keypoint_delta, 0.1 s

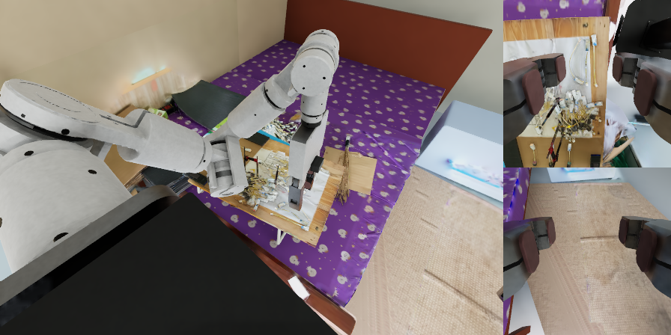R 816 805 140, 53 68 50, 68 0 -73, 101. L 159 643 426, 7 100 -7, -53 -2 -85, 79. Base. Head 45 50. Camera 798, 0 76 65, 100 0 0

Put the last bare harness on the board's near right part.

R500500500500500500500500500 L498482499503501499508496507 B500500500 E499500
